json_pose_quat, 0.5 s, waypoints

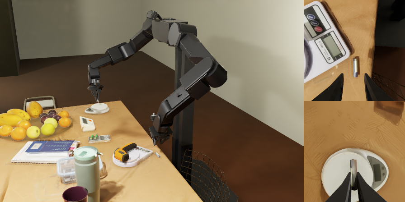R 480 -323 87, 0 45 -89, 100 2 1, 9. L 316 371 73, 6 -35 -93, -99 -10 -3, 31. Base. Camera 833 1705 817, -32 -88 -34, -94 34 0
{"right": {"position": [0.480, -0.323, 0.087], "rotation": [0.161, -0.681, -0.695, -0.165], "gripper": 0.009}, "left": {"position": [0.316, 0.371, 0.073], "rotation": [0.111, 0.726, -0.663, 0.145], "gripper": 0.031}, "base": [0.000, 0.000, 0.000]}

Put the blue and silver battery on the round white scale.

{"right": {"position": [0.481, -0.347, 0.071], "rotation": [0.156, -0.690, -0.690, -0.153], "gripper": 0.002}, "left": {"position": [0.315, 0.388, 0.046], "rotation": [0.120, 0.734, -0.655, 0.129], "gripper": 0.032}}
